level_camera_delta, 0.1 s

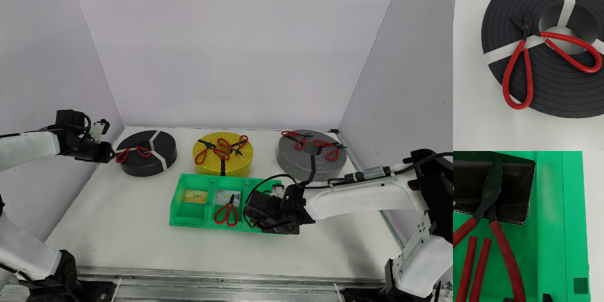R 162 608 374, 12 84 52, 99 -8 -10, 16. L -416 516 577, 6 76 65, 99 1 -10, 31. Camera 662, 1 65 76, 100 -1 0

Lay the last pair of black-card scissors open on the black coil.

R499501500500500501497 L500500500500500500499
